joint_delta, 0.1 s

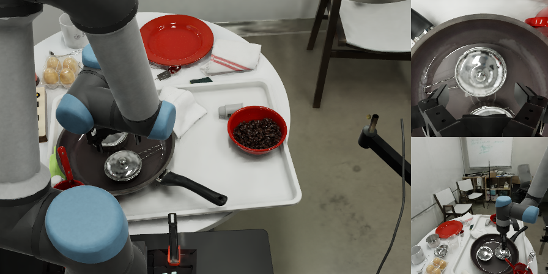R joints -199 -67 144 -165 -90 146, 376 9 124, -2 0 -100, -25 97 1, 81. Camera -393 -163 1084, 63 -3 -77, -5 -100 0

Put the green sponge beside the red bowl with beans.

R502496501502500499504
